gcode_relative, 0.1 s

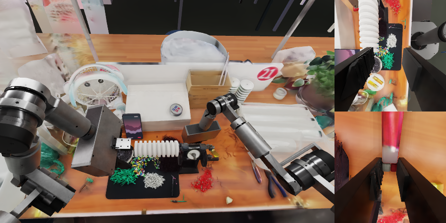R 494 -114 13, -1 5 -100, 19 -98 -5, 20. L 350 147 273, -1 -32 -95, -100 0 0, 44. Camera 186 50 749, 56 -5 -83, -3 -100 3

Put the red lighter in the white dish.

T1 G91 G1 X0.0 Y0.0 Z0.0 A0.0 B0.0 C0.0 S7.4
T2 G91 G1 X0.0 Y0.0 Z0.0 A0.0 B0.0 C0.0 S43.6
